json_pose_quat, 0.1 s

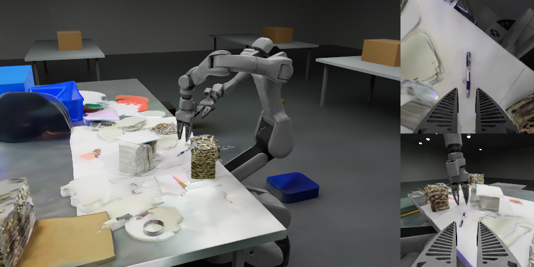R 232 -355 147, 68 68 -28, 71 -71 -1, 46. L 400 -146 94, 7 -9 -99, -62 78 -11, 39. Camera 965 1685 821, -32 -88 -34, -94 34 0
{"right": {"position": [0.232, -0.355, 0.147], "rotation": [0.232, -0.740, -0.306, -0.552], "gripper": 0.046}, "left": {"position": [0.400, -0.146, 0.094], "rotation": [0.018, -0.330, 0.942, -0.052], "gripper": 0.039}}

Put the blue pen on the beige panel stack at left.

{"left": {"position": [0.394, -0.153, 0.077], "rotation": [0.014, -0.330, 0.942, -0.051], "gripper": 0.034}}
